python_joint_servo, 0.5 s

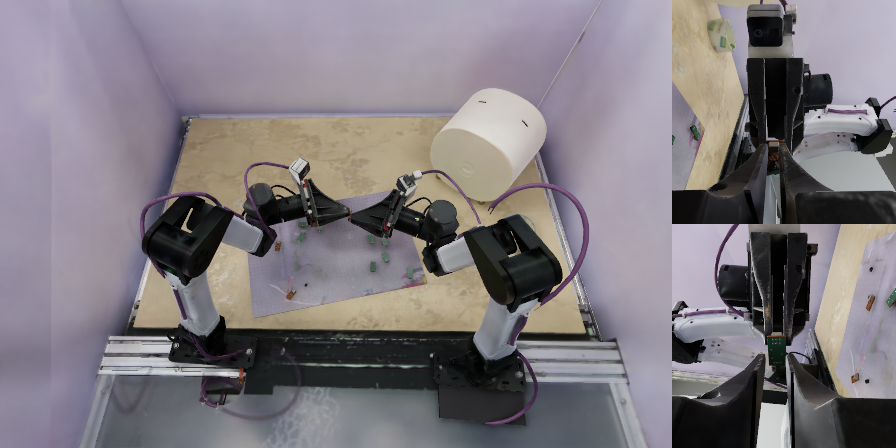R joints 24 106 33 77 -47 85, 294 -12 171, 33 94 4, 13 0 -99, 16. L joints -21 107 36 75 50 -86, 310 19 172, 32 -95 5, -14 0 99, 7. Camera -139 -23 915, 48 7 -87, 8 -100 -3
right.servo_j([0.420, 1.842, 0.575, 1.342, -0.812, 1.488])
right.gripper.move(0.016)
left.servo_j([-0.371, 1.867, 0.634, 1.316, 0.869, -1.492])
left.gripper.move(0.007)

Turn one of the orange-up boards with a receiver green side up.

right.servo_j([0.420, 1.839, 0.576, 1.337, -0.812, 1.488])
right.gripper.move(0.000)
left.servo_j([-0.371, 1.863, 0.641, 1.296, 0.875, -1.485])
left.gripper.move(0.028)
